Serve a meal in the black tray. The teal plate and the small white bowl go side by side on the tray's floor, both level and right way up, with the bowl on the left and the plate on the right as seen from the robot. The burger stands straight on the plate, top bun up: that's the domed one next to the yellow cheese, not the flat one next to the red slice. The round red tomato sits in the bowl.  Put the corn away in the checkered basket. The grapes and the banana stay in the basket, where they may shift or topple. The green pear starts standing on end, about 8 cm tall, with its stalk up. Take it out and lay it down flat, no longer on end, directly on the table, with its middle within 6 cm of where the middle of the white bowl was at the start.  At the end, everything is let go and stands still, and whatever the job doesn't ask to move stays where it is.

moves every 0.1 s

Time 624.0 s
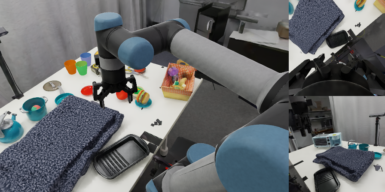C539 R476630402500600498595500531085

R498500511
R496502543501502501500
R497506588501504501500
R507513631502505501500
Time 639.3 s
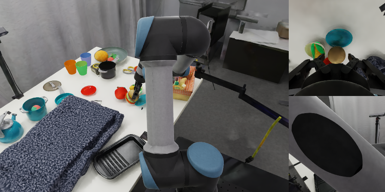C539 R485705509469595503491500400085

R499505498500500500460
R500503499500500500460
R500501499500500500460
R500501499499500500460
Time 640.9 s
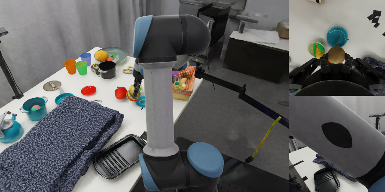C539 R487699507479598502495500400058

R500496502
R500496502
R501496502
R501497502
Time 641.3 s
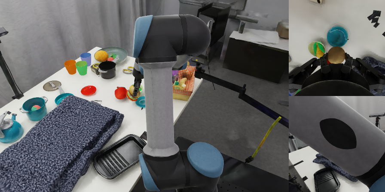C539 R487698507479598502495501400058

hold
hold
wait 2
R502500495501499497490
R504500490501498494490
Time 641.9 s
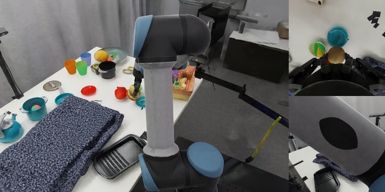C539 R487698507481598502495501400058

R505500485501497492490
R504500484500497492490
R504500483500497491490
R504500483500496491490
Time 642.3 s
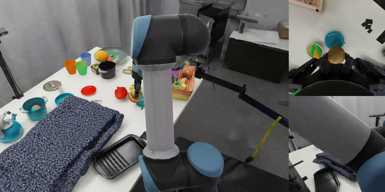C539 R489698502491600503499502400058

R504501483500496491490
R503502482500496491490
R503503482500497490490
R504502482500496490490
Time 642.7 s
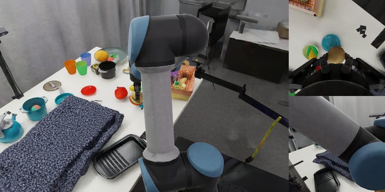C539 R491698497503600503504503400058

R504503482500497491490
R504503482500497491490
R504504482500497492490
R504503483500497493490
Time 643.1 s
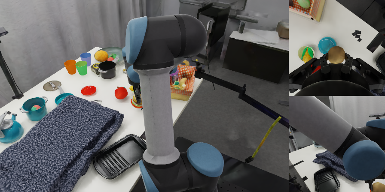C539 R493698492513599504508502400058

R504504483500497494490
R503505483500498494490
R503506483500497493490
R503506483500498493490
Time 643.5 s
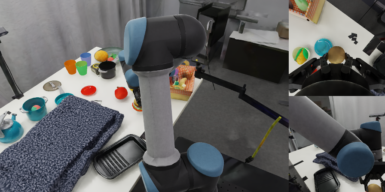C539 R495700487521598504511502401058

R504506484500497493490
R504506484500497493490
R504507484500497492490
R503508484500497491490
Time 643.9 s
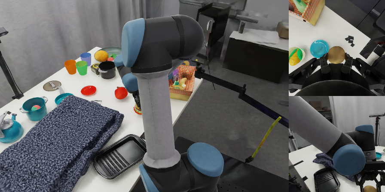C539 R496701482530595505514501401058

R503509485500497493490
R503511485500498495490
R503514487500499497490
R502516489500499497490
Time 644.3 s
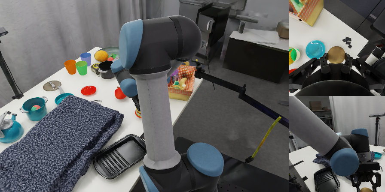C539 R497704478535593507516501401058

R501515492
R500513493
R500511495
R500510496
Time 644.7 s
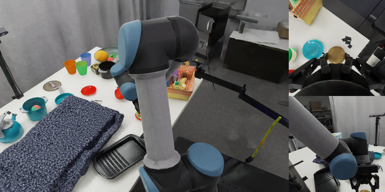C539 R498707477536593507517501401058

R500507497
R500505496
R500504496499500499527
R500504496499500499527
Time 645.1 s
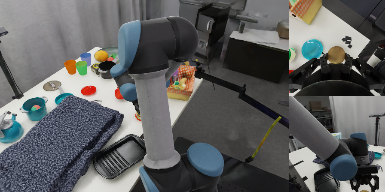C539 R498708477537593507517501401060

R500503497499500499527
R500502498499500500522
R499497498499500500509
R498491499
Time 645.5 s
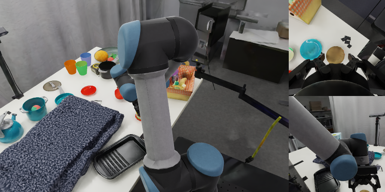C539 R498708476537593506517500401084

R497486500
R497484501
R497484501
R497484502
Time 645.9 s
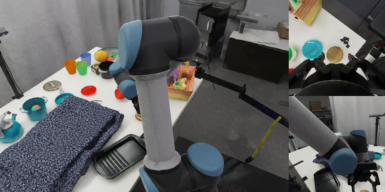C539 R497704475537593505517499401084

R497483502
R497483503
R498483502
R498483503
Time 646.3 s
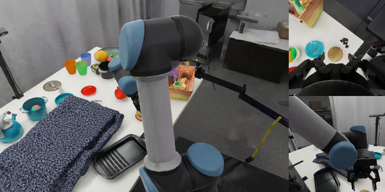C539 R497699475537593505517499401084

R499482502
R498482502
R499483502501500500460
R499483503501500500460
